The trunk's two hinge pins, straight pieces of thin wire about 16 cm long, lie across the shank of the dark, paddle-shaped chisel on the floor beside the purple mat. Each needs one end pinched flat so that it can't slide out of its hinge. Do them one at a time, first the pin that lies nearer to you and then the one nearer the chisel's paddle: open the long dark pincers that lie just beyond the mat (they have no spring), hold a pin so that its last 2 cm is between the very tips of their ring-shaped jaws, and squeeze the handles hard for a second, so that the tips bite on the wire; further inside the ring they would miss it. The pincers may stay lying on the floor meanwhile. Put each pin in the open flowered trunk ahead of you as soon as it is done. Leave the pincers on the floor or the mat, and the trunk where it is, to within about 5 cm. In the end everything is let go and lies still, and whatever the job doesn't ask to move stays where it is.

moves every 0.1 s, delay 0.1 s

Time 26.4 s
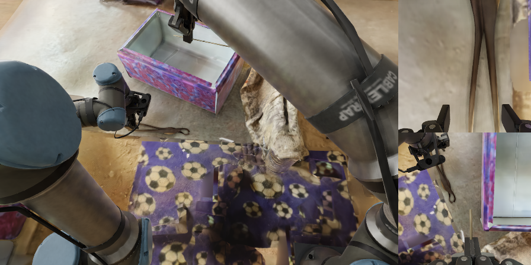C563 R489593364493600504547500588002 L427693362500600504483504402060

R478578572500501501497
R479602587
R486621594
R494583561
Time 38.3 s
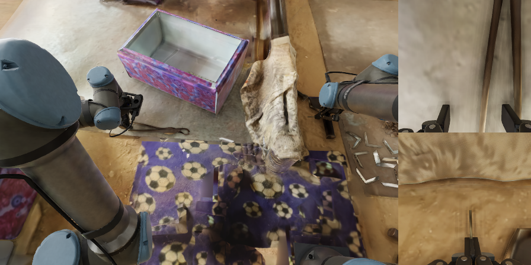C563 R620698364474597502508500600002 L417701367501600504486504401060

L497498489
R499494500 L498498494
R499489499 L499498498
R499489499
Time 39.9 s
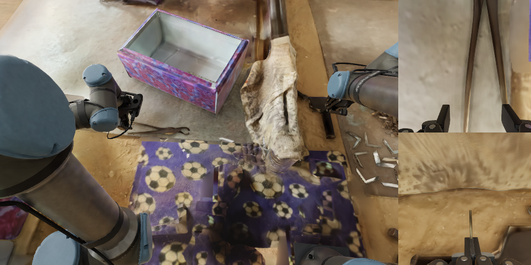C563 R619684362474597502508500600002 L420693362501600504485505401060

R500498501
R500498501
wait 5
R499495498
R495484491499500499497
R490467481499500498497
R485453468498500496497
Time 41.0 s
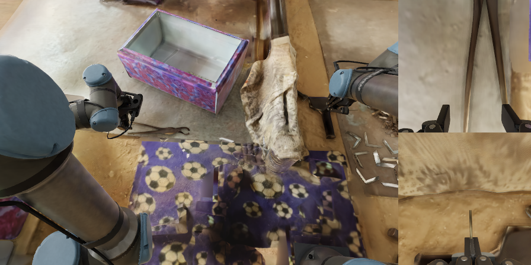C563 R618680361475597502508500600002 L420693362501600504485505401060

R482442457499501495497
R481438445498501494497
R482438436499501494497
R484442429498500494497
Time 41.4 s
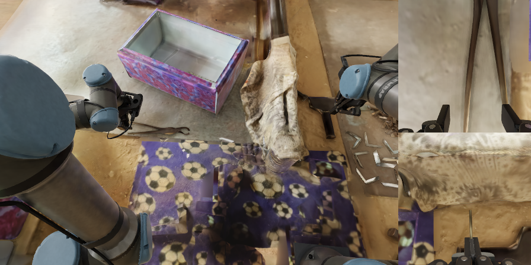C563 R611659345481598501509501600002 L420693362501600504485505401060

R487448425499501494497
R490457424499501494497
R494467427500501494497
R498477434500500495497
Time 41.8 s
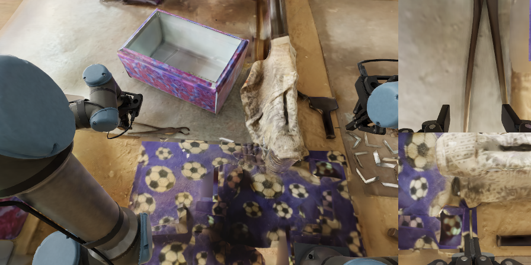C563 R607640318488599500510502599002 L420693362501600504485505401060

R501485444500500495497
R502492457500500496497
R501497473
R501500488
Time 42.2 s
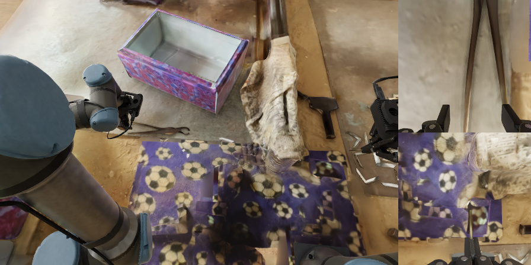C563 R606634299494600500510500599002 L420693362501600504485505401060

R500501496
hold
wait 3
R498502504
R489503517499501499497
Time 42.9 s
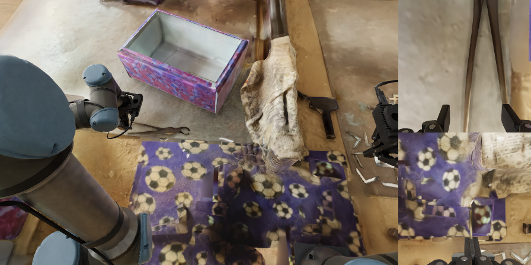C563 R606634297494600500510501599002 L420693362501600504486505401060

R475505536
R458508554498501498497
R441515566498500497497
R422524572498500496497
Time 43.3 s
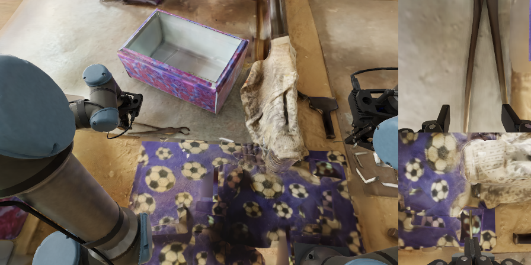C563 R596637311496600498511502599002 L420693362501600504486505401060

R404534572499501495497
R388545567499501495497
R376556556499501494497
R370565540500500495497
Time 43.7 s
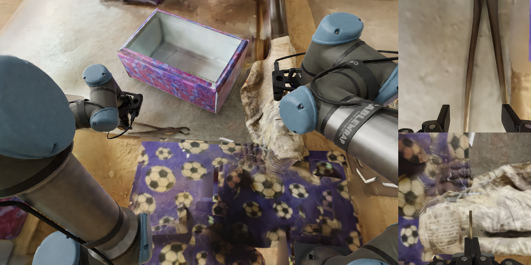C563 R561650336502600496512504599002 L420693362501600504486505401060

R369571524501501495497
R377573508501501495497
R390570496501501495497
R408563488502500496497
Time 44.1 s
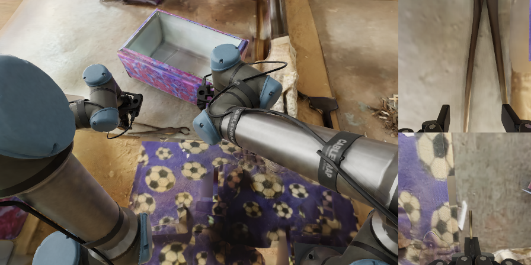C563 R515675345509600496514502599002 L420693362501600504486505401060

R432550486502500497497
R458532490
R482514496
R495503500
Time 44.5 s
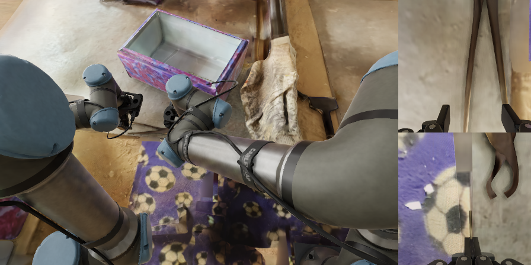C563 R492692341513599498514500599002 L420693362501600504486505401060

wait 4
R499501504 L503501498
R499501507 L507502497
R499502510 L509503495500499500500
R500501510 L509503495
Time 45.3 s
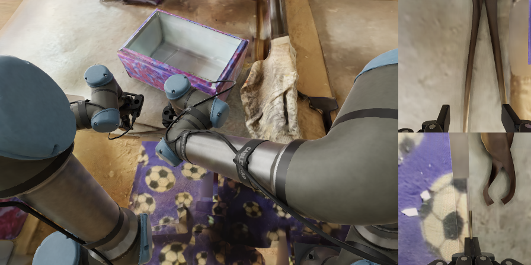C563 R491692342512599498514500599002 L421694362501600505486505401060

R500502510500499500497 L509503495
R500501510 L509503495
R500502510 L509503495
R499501511 L508503495
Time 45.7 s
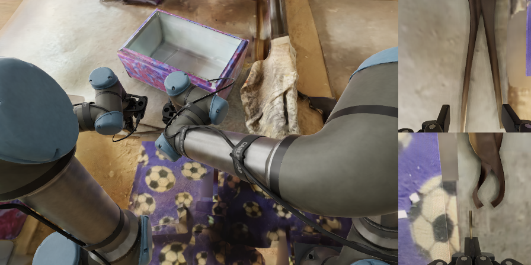C563 R490693346512599498513500599002 L424695360501600505486505401060

R500501507 L506502497
R500501506 L505502497
R501501505 L506502497
R500501507500499500497 L506503496
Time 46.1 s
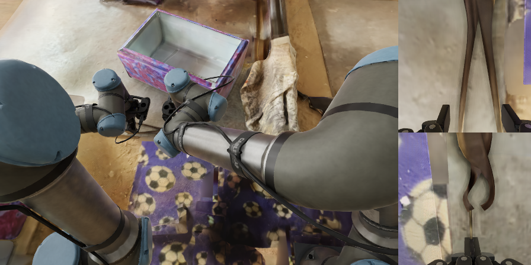C563 R490693349512599498513500599002 L427695359501600505486505401060

R499502505 L505504497499499500500
R498504503 L503504498
R498504502 L503504498
R498504502 L502504498
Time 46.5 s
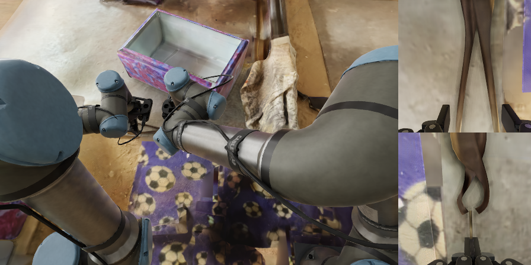C563 R490694350512599498512500599002 L428697358501600504487504401060

R498503502 L502504498
R498503502 L502504499
R499502501 L502502499
R499502501 L501503499
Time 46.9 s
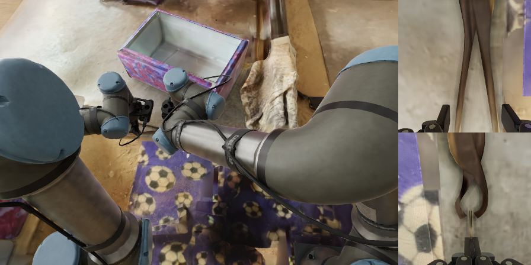C563 R489695351512599498512500599002 L429698358501600504487504401060

R499502500 L500502499
R499503500 L500503499
R498502500 L500503499
R498503500 L500504499
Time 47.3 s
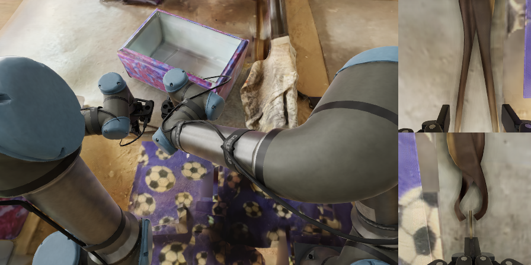C563 R488696351512599498512500599002 L429699358501600504487504401060

R498502500 L500503499
R499503500 L500503499
R498502500 L500503500
R498503500 L500504500
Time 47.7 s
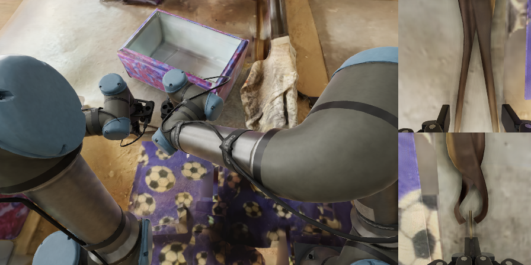C563 R488697351512599499512500599002 L429700358501600504487504401060

R498502500 L500503500
R499502500 L499503500
R499502500
hold
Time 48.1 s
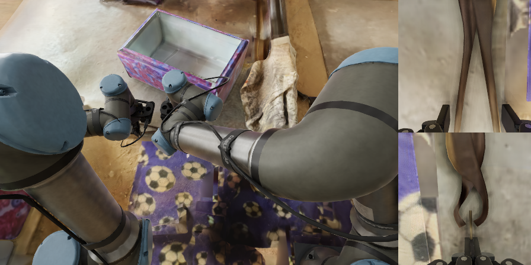C563 R487697351512599499512500599002 L429701358501600504487504401060

hold
hold
hold
L500499499500500500460
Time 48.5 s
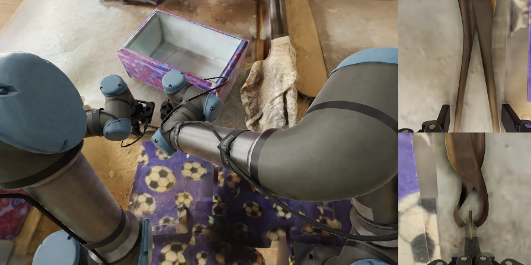C563 R487698351512599499512500599002 L429701358501600504487504401060

L500498500500500500460
L500498500500500500460
L500498500501500500460
L500498501501500500460
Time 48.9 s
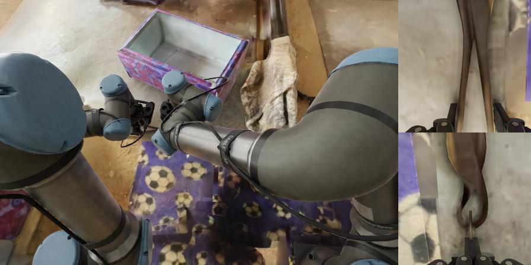C563 R487698351512599499512500599002 L429701358501600504487504401042

L500498501501500500460
L501499501500500500460
hold
hold
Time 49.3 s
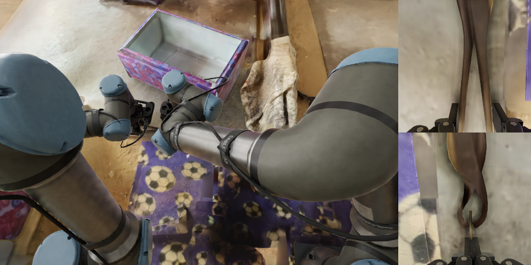C563 R487698351512599499512500599002 L429700358501600504487504401040

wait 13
L500499500500500500521
L500498500500500500521
L500498500500500500521
L500498500500500500514
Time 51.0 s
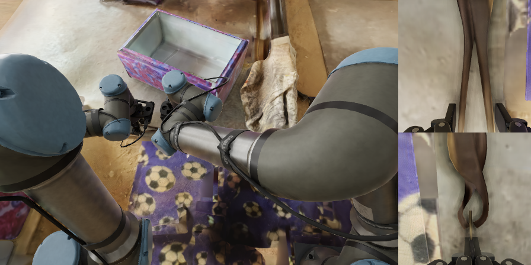C563 R487698351512599499512500599002 L429700358501600504487504401053

R503495499 L499494501
R506491499 L499489501
R509486499 L496487504
R509486500 L494488506
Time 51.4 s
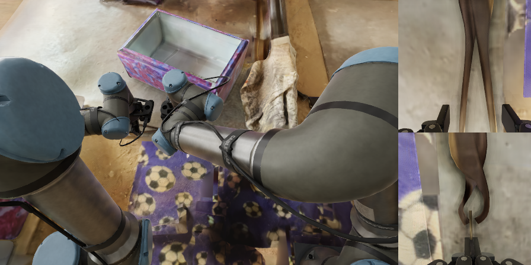C563 R488696351512599498512500599002 L429697358501600504487504401060

R509486499 L493489508
R509486499 L494489507
R507490500 L496493504
R504495500 L497497502
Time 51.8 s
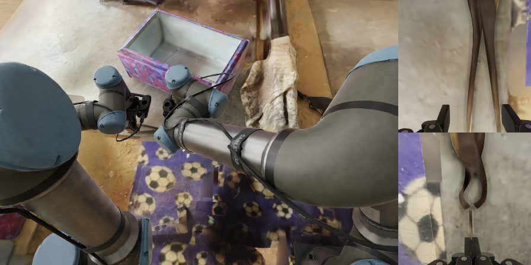C563 R491692351512599498512500599002 L427693361501600504487504401060

hold
hold
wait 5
R496490504
R487463512501504502497
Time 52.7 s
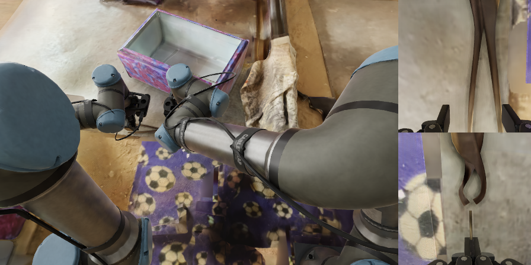C563 R492691351512599499512500599002 L427693361501600504487504401060

R478424523502508505497
R474386528503513507497
R479358526503515509497
R489343517503517509497
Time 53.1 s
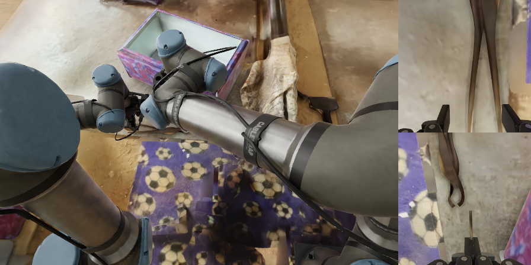C563 R484661358506600500523499597002 L427693361501600504487504401060

R498397508502511506497
R506400500502510506497
R513401494501510506497
R518382490502512507497
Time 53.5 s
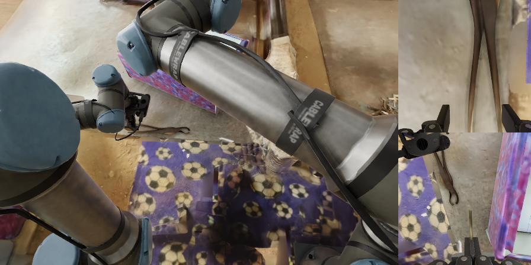C563 R484619361497600503537498593002 L427693361501600504487504401060

R515425490501508505497
R508467495500503502497
R502492499
hold
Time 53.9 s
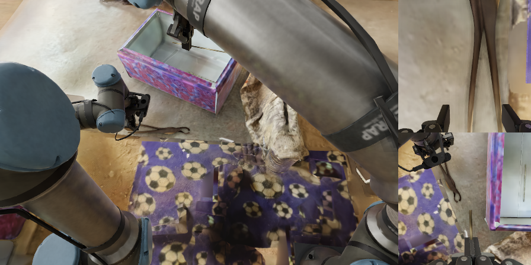C563 R488593358492600505546499589002 L427693361501600504487504401060

hold
hold
R497506506
R491519522
R483538546500501501497
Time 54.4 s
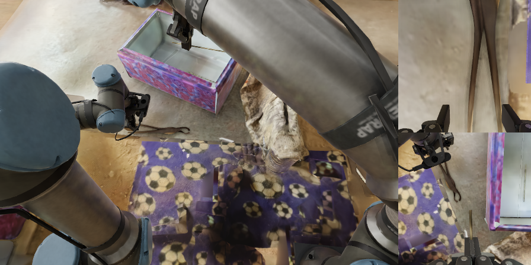C563 R488594360493600504545500589002 L427693361501600504487504401060

R479560569
R479581586501502501497
R484601596
R492616598
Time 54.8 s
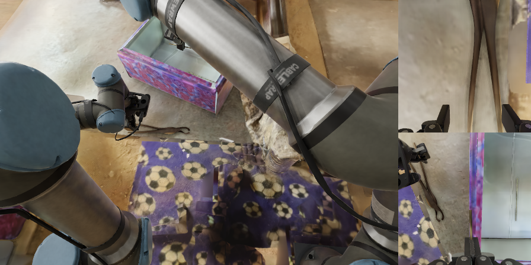C563 R481617385492600505547500588002 L427693361501600504487504401060

R503626594500501501497
R505583558
R511583551
R516588549500501500497
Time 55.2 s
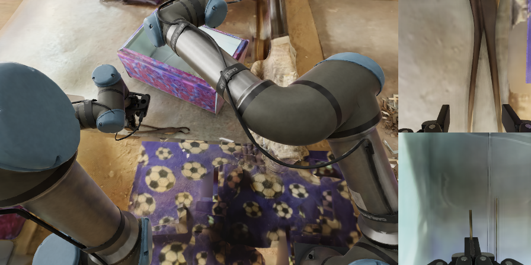C563 R482655414491599505548500588002 L427693361501600504487504401060

R523611557
R522588540500501501497
R515556523
R507525510
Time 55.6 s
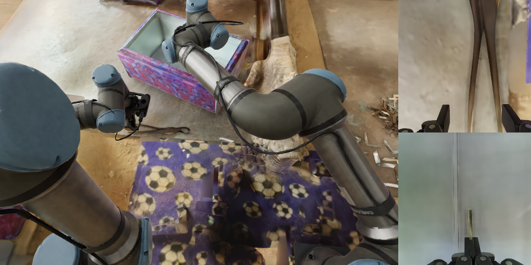C563 R489688430490599505549500587002 L427693361501600504487504401060

R501506503
hold
hold
hold
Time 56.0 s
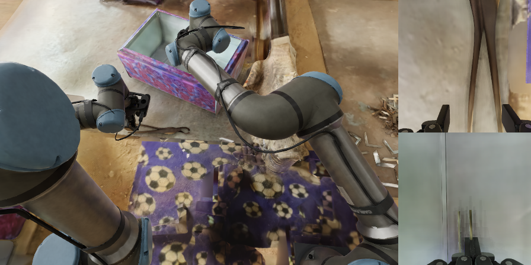C563 R490692432490599505549500587002 L427693361501600504487504401060

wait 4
R501499500500501500518
R501499500500501500518
R500498500500500500518
R500496500501500500506
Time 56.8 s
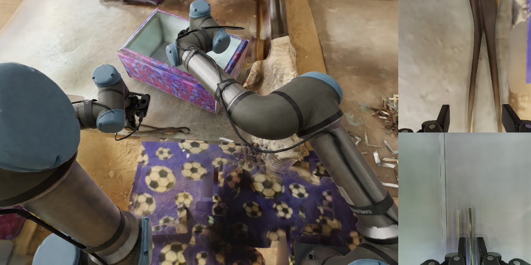C563 R490693432490599505550500587017 L427693361501600504487504401060

R500497500
hold
R498498500
R499498500
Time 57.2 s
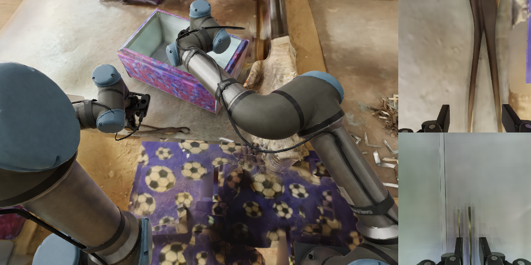C563 R491692432490599506549500587020 L427693361501600504487504401060

R499498500
hold
hold
hold
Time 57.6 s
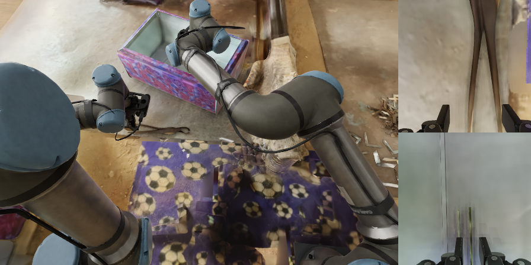C563 R490692432490599506550500587020 L427693361501600504487504401060

hold
R500483496
R501441485499500499500
R504388467498500497500
R511351449498500496500
R510398462
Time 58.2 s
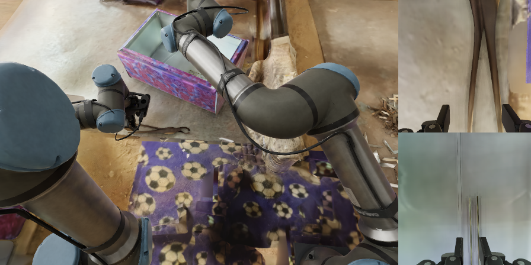C563 R491666424492600505550500587020 L427693361501600504487504401060

R515403457499500498500
R518412454498500498500
R520410451
R511459476
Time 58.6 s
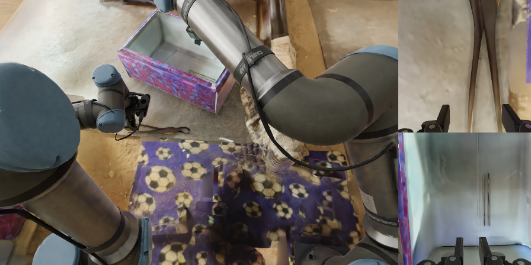C563 R497627408495600503550500587020 L427693361501600504487504401060

R503491494
hold
hold
R500502500
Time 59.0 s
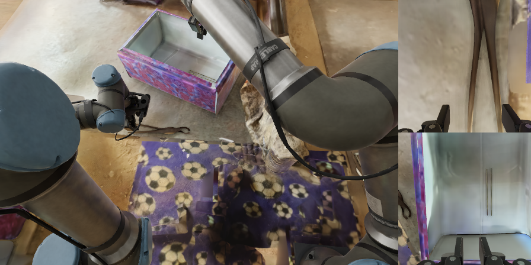C563 R498621404495600503550500587020 L427693361501600504487504401060

R500502500
hold
hold
hold
hold
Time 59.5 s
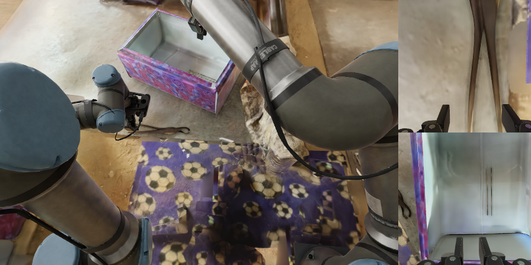C563 R498621404495600503550500587020 L427693361501600504487504401060

hold
L498494499
L494478495
L487457488499500500500
L483438481498500501500
L482429473
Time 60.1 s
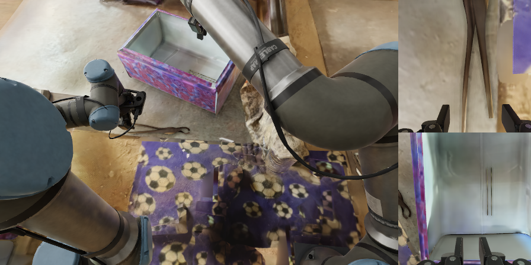C563 R498621404495600503550500587020 L424684358501600503487503401060

L484427466498500501500
L487434463
L491447466
L495466476499500500500
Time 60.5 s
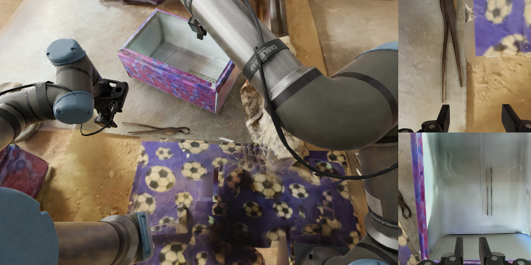C563 R498621404495600503550500587020 L418659346500600500487500401060

L498484489
L499496498
hold
hold
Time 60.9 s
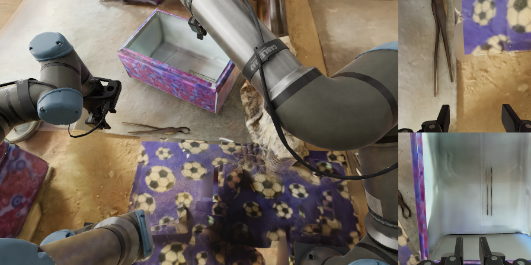C563 R498621404495600503550500587020 L417653342500600499487499401060

hold
hold
hold
hold
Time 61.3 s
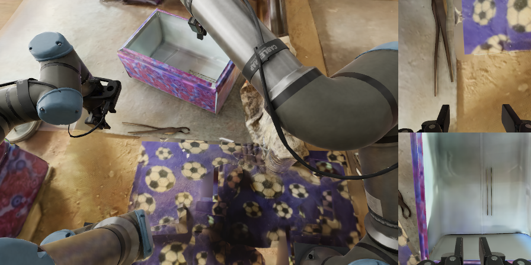C563 R498621404495600503550500587020 L417653342500600499487499401060

hold
hold
hold
hold
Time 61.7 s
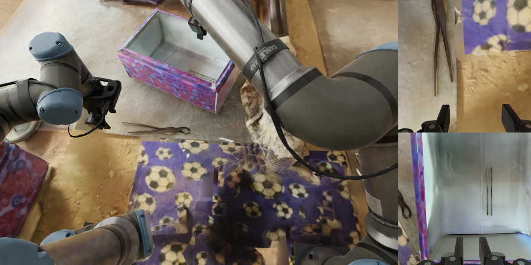C563 R498621404495600503550500587020 L417653342500600499487499401060

hold
hold
hold
hold
